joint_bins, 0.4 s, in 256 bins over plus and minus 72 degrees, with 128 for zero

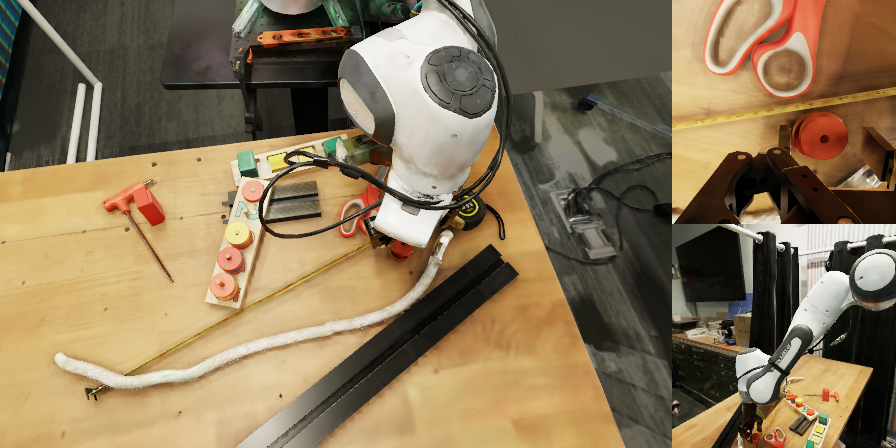R joints -2 39 22 -110 -23 145 14, 584 209 27, -1 0 -100, -34 94 0, 51. Camera 864 103 642, -45 0 -89, -2 100 1

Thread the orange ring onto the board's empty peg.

128 128 128 128 128 128 128 162
